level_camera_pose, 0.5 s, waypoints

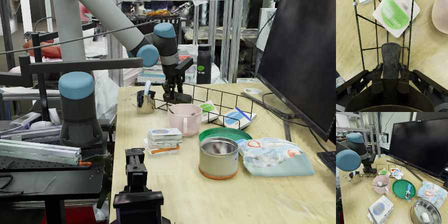R 34 504 1481, 17 96 24, -57 29 -77, 43. Camera 586, 0 37 93, 100 0 0
R509626620517596524443529423043

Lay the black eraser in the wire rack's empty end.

R509629621517596524443529423003
